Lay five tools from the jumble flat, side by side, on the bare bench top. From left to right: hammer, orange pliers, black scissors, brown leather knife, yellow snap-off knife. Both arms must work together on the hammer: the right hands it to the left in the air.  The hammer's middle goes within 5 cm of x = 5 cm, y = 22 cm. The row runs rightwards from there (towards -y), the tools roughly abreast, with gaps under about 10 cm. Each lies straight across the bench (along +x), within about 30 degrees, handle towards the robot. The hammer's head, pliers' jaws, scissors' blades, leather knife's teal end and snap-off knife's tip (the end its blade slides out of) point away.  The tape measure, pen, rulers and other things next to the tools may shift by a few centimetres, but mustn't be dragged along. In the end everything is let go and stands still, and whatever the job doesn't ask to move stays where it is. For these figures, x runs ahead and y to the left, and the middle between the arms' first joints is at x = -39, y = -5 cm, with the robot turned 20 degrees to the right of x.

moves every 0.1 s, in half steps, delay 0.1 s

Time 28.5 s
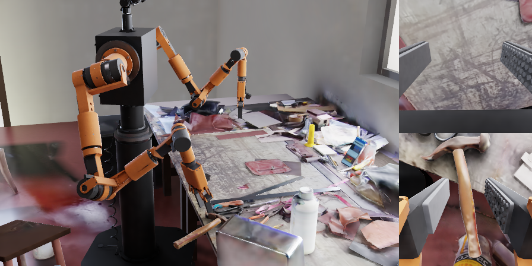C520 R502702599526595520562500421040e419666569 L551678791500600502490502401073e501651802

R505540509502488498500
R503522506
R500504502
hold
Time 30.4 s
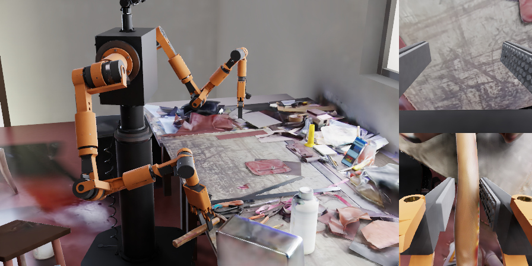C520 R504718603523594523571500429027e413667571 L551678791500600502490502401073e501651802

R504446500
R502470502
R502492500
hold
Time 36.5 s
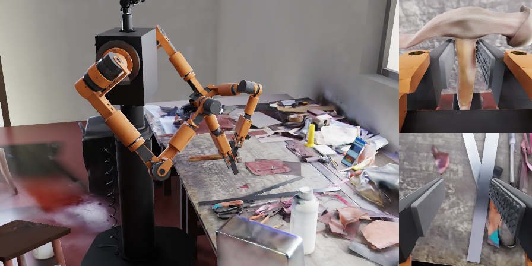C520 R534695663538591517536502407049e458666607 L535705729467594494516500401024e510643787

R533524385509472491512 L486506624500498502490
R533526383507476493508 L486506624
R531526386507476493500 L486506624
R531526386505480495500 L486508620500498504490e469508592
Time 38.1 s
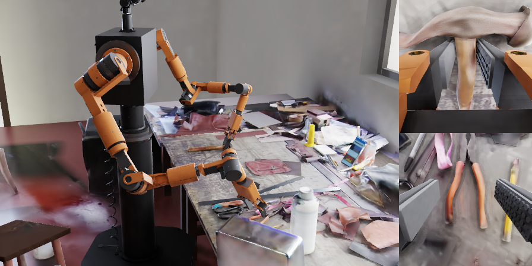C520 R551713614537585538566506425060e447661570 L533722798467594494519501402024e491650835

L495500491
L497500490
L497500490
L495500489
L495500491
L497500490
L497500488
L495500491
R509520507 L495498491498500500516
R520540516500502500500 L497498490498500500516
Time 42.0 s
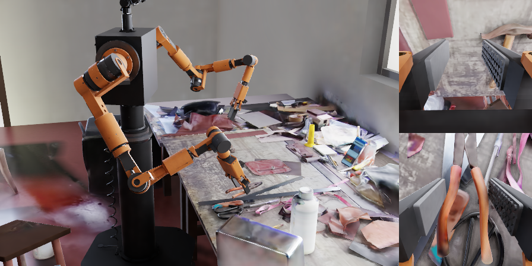C520 R540707650538585536561506421047e447668587 L542691827467594494519501402037e498632849

R466502619502506502490
R466504619502506502490
R464502621502506502490
R464502621502506502490
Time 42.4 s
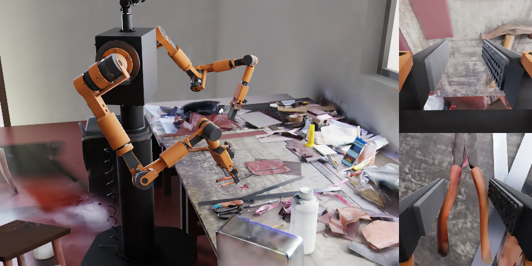C520 R532708676539585535556509418047e445672604 L542691827467594494519501402037e498632849

R466502621504506500490
R466502619504506500490e477502595
R464502619502504502490e481496595
R462502621502504502490
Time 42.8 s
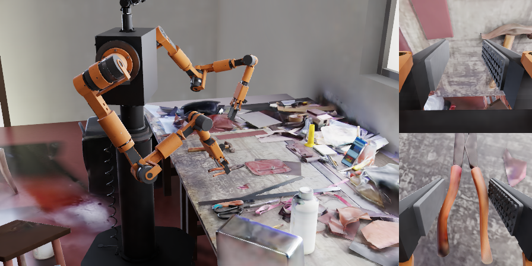C520 R525709701540585535552511415047e442673624 L542691827467594494519501402037e498632849

R464502621502504502490
R464504619502504500490
R464506619502504500490e504478568
R464514619e513474563
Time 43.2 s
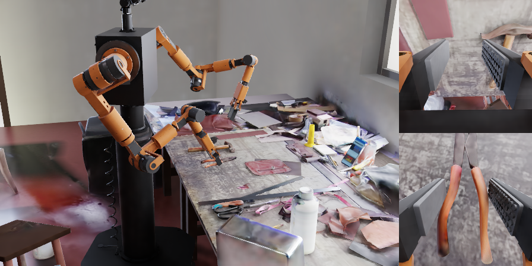C520 R515711730540585535547513413048e439669644 L542691827467594494519501402037e498632849

R467520617
R471528598
R477536581
R486536550e573480491
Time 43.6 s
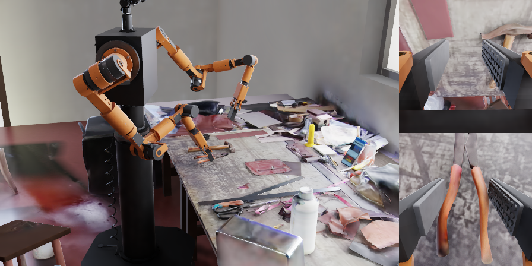C520 R509718752540585535546514412048e443664653 L542691827467594494519501402037e498632849

R498534518
R501526508
R502518504
R502510502
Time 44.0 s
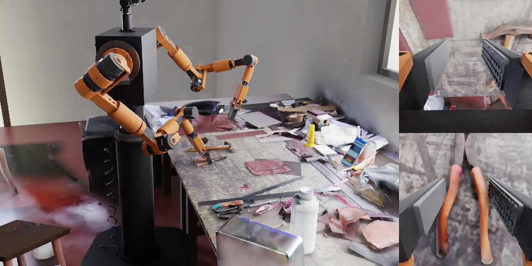C520 R509722754541584535548513413048e452662652 L542691827467594494519501402037e498632849

R500504500
R500500500500500500490
R500500500
R500494504
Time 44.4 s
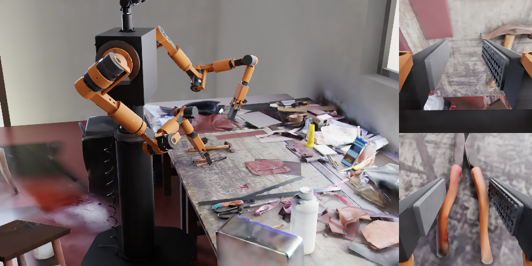C520 R509722754541584534548512413048e452662652 L542691827467594494519501402037e498632849

R500490500
hold
hold
hold
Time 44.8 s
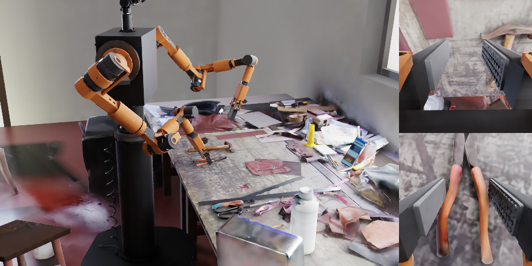C520 R509722753541585534548512413048e452662652 L542691827467594494519501402037e498632849

R500500500500500500521
R500502500500500500521
R498476496502500500519e477506507
R495448493500500500507e477506509
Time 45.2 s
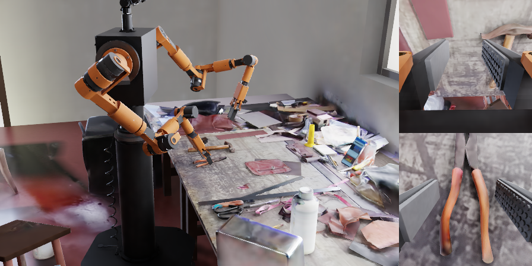C520 R510719754542584535548513413066e452662651 L542691827467594494519501402037e498632849

R496434464
R502424435498502502500
R510456400495504509500e514514450
R518486379493502511500e516518434
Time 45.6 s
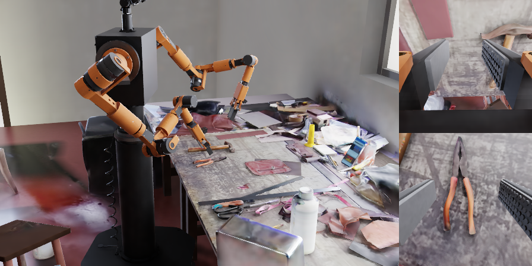C520 R509705745540585534547513413067e452663648 L542691827467594494519501402037e498632849

R521502371489504513481
R521510369488506516481
R521510371488506518487
R521510369486506518500
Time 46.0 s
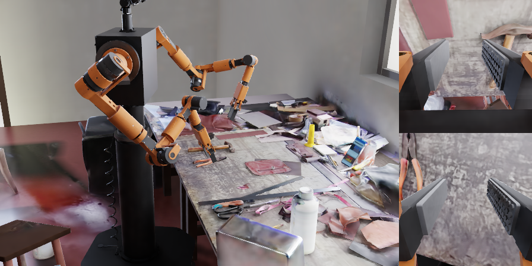C520 R513705717531591526544511411045e457665634 L542691827467594494519501402037e498632849

R521508371484506520500e541490437
R521508371484506520500e541486439
R521506371486504520500
R521508371486506520500
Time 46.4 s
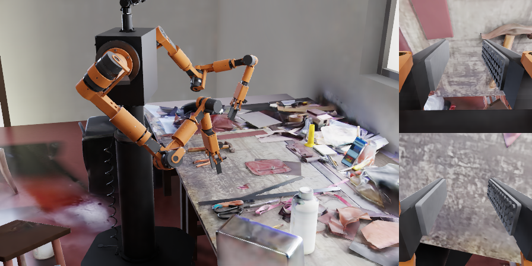C520 R517707690518597515539507408046e465663621 L542691827467594494519501402037e498632849

R521508371486506518500
R521506371488506516500
R521506371489506513500
R521508371489504513500
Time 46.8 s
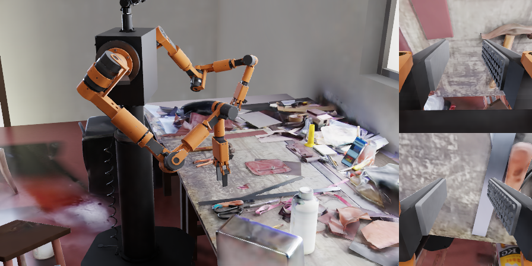C520 R522709658505600504535502406046e470660605 L542691827467594494519501402037e498632849

R518510381493502509500
R517510391
R513518422
R508524451
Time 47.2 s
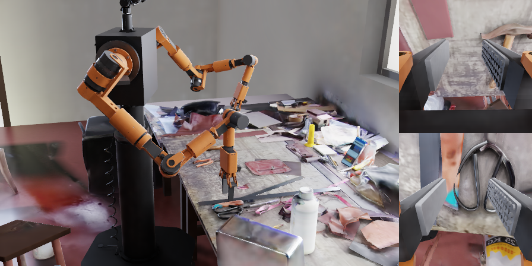C520 R526710637501600500534500406046e470658594 L542691827467594494519501402037e498632849

R501514478e491504495
R499504494e497504506
hold
hold
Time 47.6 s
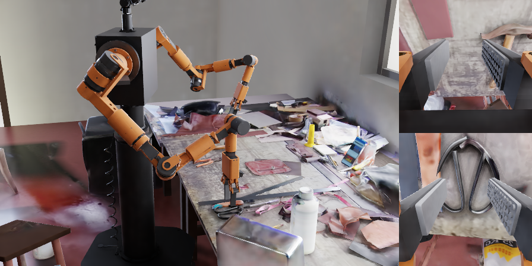C520 R526713632501600501533500406046e468659590 L542691827467594494519501402037e498632849

hold
R502522500500506502500
R504544500500512502500
R502544500500508500500
R500536500
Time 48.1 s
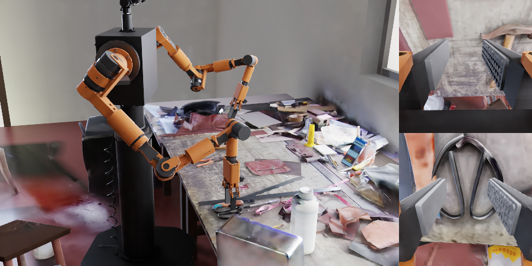C520 R527719632500600501529501404046e466660591 L542691827467594494519501402037e498632849

R498528500
R498520500
R500510500500500500460
R500502500500500500460
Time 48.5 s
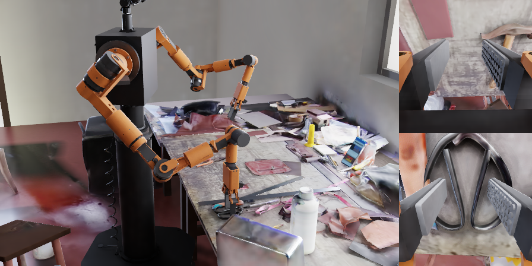C520 R527724632500600501528501404041e465661591 L542691827467594494519501402037e498632849

R500500500500500500466
R500500500500500500466
R500500500500500500466
R494492499
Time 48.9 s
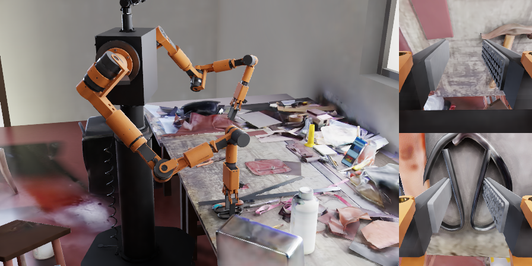C520 R527724632500600501528501404036e464661591 L542691827467594494519501402037e498632849

R485482496
R464488488
R446496484
R437494481
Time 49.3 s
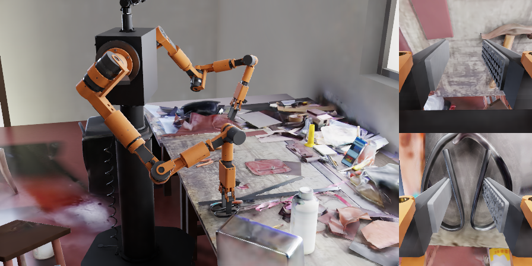C520 R522722631501600501529500404036e461662589 L542691827467594494519501402037e498632849

R435488481
R456470487
R479454492
R494460497
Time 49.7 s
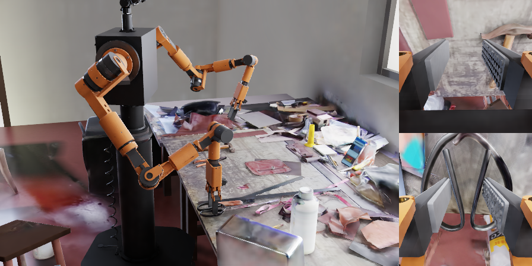C520 R510717628500600500529500404036e454665585 L542691827467594494519501402037e498632849

R500472500
R500486500
R502496500
hold
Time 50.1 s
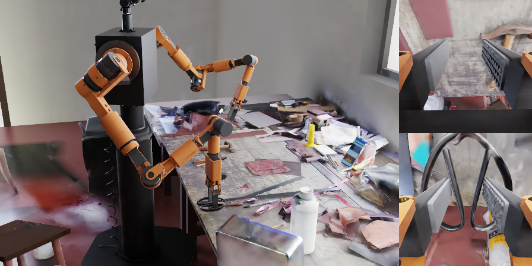C520 R510712627500600500529500404036e456664585 L542691827467594494519501402037e498632849

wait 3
R497500525
R496502549
R495502579502500500490
R498498601
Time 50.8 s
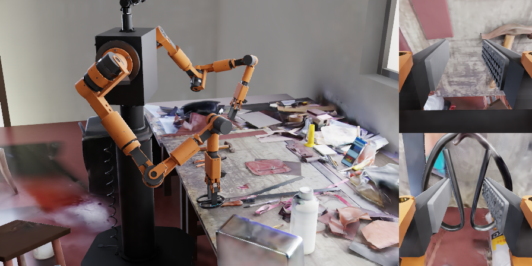C520 R509712637500600501528501404036e458664592 L542691827467594494519501402037e498632849

R497496615502502502490
R496498621
R496498623
R495496625502500500490
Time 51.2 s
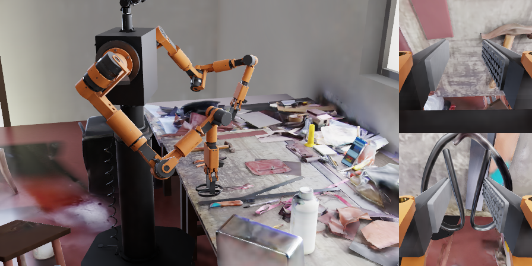C520 R508712662499600502526502404036e463664611 L542691827467594494519501402037e498632849

R497496625502502500490
R495496625
R494496623502502500490
R496498623
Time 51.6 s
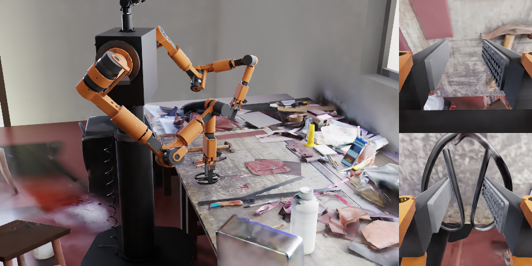C520 R507712689499600503524503403036e466661631 L542691827467594494519501402037e498632849

R497504625
R496510623502500500490
R494520607
R495528591
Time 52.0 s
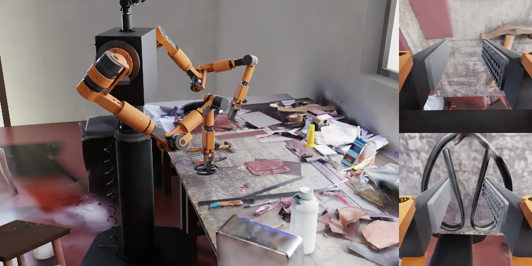C520 R507714711499600504523504403035e468654647 L542691827467594494519501402037e498632849

R497532559e559454503
R503534528e563458485
R505526511
R504520500
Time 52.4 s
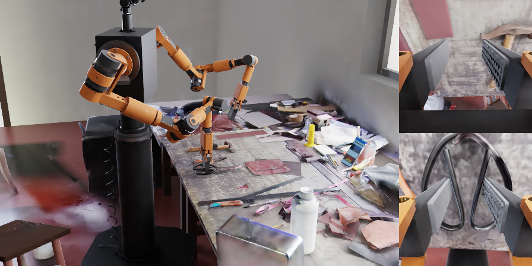C520 R506721723499600504524504403035e476647650 L542691827467594494519501402037e498632849

R500510500
hold
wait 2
R500500500500500500516
R500498498500500500516
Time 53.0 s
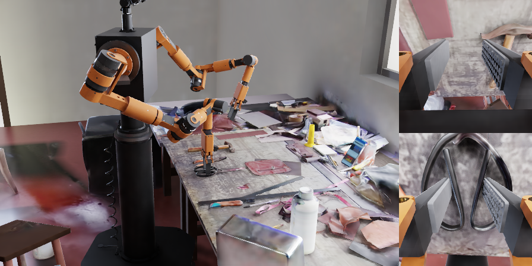C520 R507722723499600504524504403036e477646650 L542691827467594494519501402037e498632849

R500472498500500500515
R502448498500500500506
R509432471
R514422444500502500500e512506464
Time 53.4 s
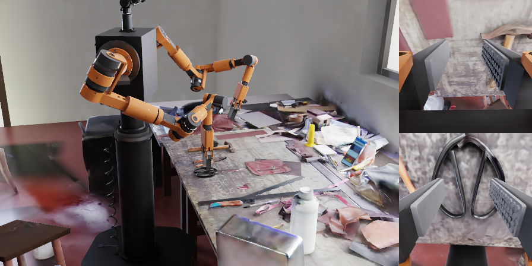C520 R507715723499600504524504403050e478645648 L542691827467594494519501402037e498632849

R526452408498504500500e505522441
R531484386498506500500
R534500375498508500493
R532506375498506500493
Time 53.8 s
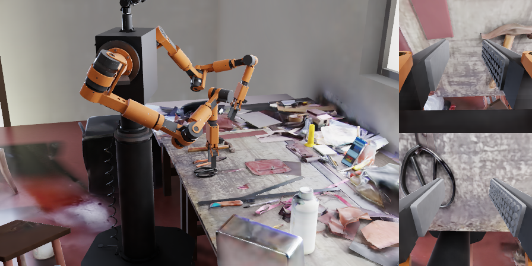C520 R513706702500600503521503402049e481648634 L542691827467594494519501402037e498632849

R531510373498506498495
R533510373496506498500
R533510373496506500500e484516417
R532508375498506500500e479516422
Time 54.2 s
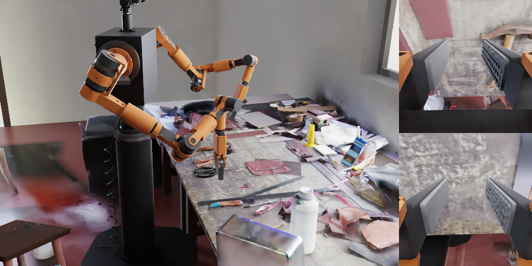C520 R520708673500600502517502402042e480652612 L542691827467594494519501402037e498632849

R527510384
R526512394
R520518427
R511522454
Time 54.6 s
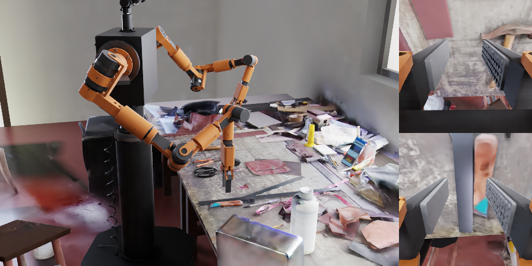C520 R525710652500600500515500401042e478653599 L542691827467594494519501402037e498632849

R504512479
R501502494
hold
Re497504506
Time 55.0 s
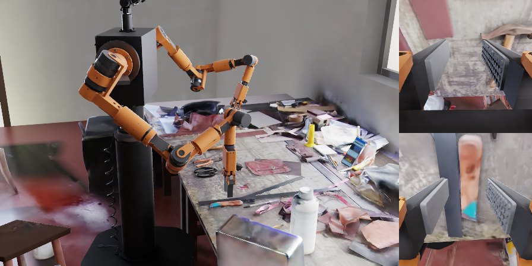C520 R526712648500600500515500401042e476654595 L542691827467594494519501402037e498632849

R498522496500502500500
R497544492
R497546494
R498540498
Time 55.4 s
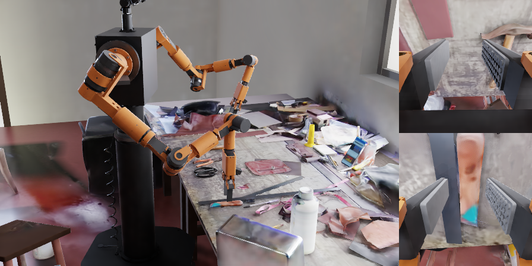C520 R526718648500600501515501401042e474656595 L542691827467594494519501402037e498632849

R498530498
R500520498
R500510500500500500481
R500502500500502500481
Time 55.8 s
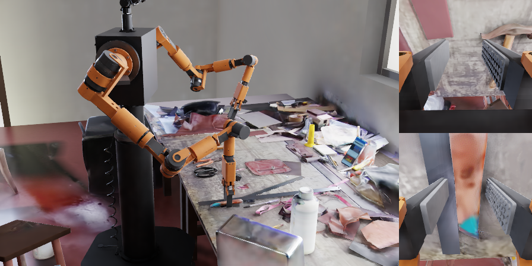C520 R526723649500600502516502401036e472657595 L542691827467594494519501402037e498632849

R502500500498502500488
R501506488496504500494
R500500496500502500494
R502502496498500500494
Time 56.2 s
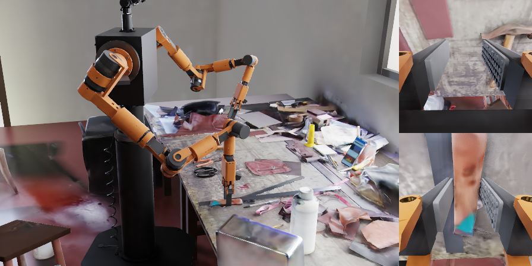C520 R526723649500600502515502401030e472657596 L542691827467594494519501402037e498632849

R502476496498500500504
R500450496
R500450496
R502452500
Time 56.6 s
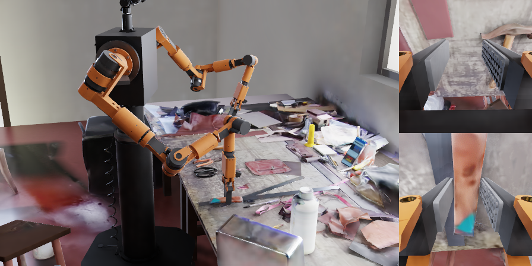C520 R525718648499600500514500401030e474656595 L542691827467594494519501402037e498632849

R500474500
R502494500
hold
hold
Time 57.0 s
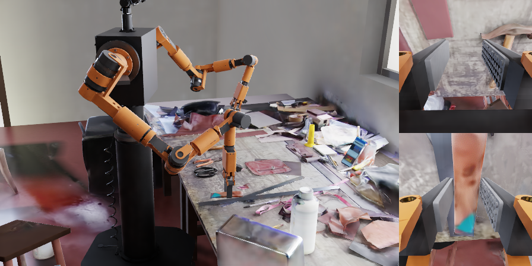C520 R526713647500600500514500401030e476654596 L542691827467594494519501402037e498632849

R498500520500482500500
R497498543500464500500
R496498555502442500500
R499496559502424500500
R500496554500416500500
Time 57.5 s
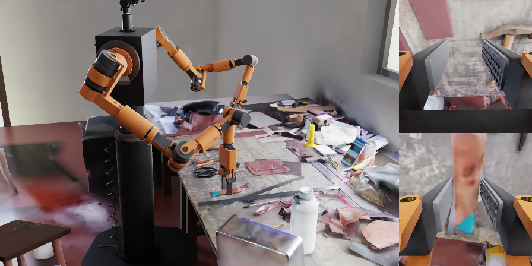C520 R525713655499600500548501412030e479652599 L542691827467594494519501402037e498632849

R500496552500410498500e520486536
R502496548500410498500e514492537
R499498546500412500500
R499498544500410500500
